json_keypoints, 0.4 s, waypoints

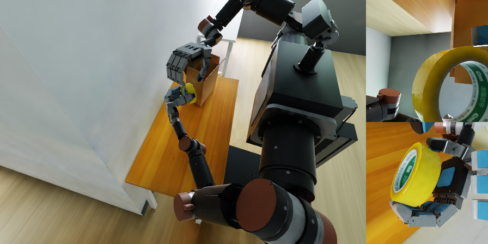R 405 -72 363, -12 26 -96, -82 -57 -5, 60, tips -100 -57 141, -114 -133 143, -86 -148 140, -59 -164 137. L 409 -56 271, -69 -72 2, 58 -57 -59, 86, tips -102 48 144, -129 162 144, -98 174 142, -56 165 137. Camera 194 601 942, 22 -57 -79, -93 -36 0
{"right": {"points": [420.0, -103.0, 477.5, 438.1, -49.3, 364.5, 372.6, -94.4, 360.6], "thumb": [-100.1, -57.2, 141.0], "index": [-114.0, -132.9, 143.3], "middle": [-86.0, -147.7, 139.8], "ring": [-59.1, -164.0, 136.8]}, "left": {"points": [491.9, 30.7, 268.1, 439.4, -86.1, 239.4, 378.3, -25.8, 301.7], "thumb": [-101.5, 47.7, 144.1], "index": [-129.1, 162.4, 143.6], "middle": [-97.9, 174.0, 142.5], "ring": [-56.0, 165.0, 136.6]}}

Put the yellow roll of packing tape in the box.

{"right": {"points": [429.5, -95.3, 419.5, 443.3, -45.1, 304.3, 378.0, -91.2, 304.1], "thumb": [-99.8, -56.9, 141.2], "index": [-114.0, -133.0, 143.3], "middle": [-85.7, -147.3, 139.7], "ring": [-59.2, -164.1, 136.8]}, "left": {"points": [491.7, 30.5, 268.3, 438.0, -85.1, 240.8, 379.2, -27.0, 300.8], "thumb": [-101.8, 47.9, 144.1], "index": [-128.7, 161.6, 143.7], "middle": [-98.2, 174.6, 142.5], "ring": [-55.8, 164.7, 136.5]}}
